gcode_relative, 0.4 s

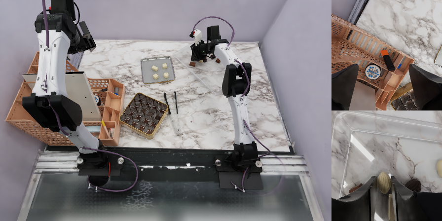R 626 -140 23, 50 58 -65, 76 -65 1, 21. L 373 377 293, 55 33 -77, 52 -86 0, 86. Camera -189 15 839, 48 1 -88, 2 -100 0

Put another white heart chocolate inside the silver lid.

T1 G91 G1 X-7.1 Y51.2 Z44.0 A2.1 B-3.3 C-4.7 S0.0
T2 G91 G1 X0.0 Y0.0 Z0.0 A0.0 B0.0 C0.0 S85.8
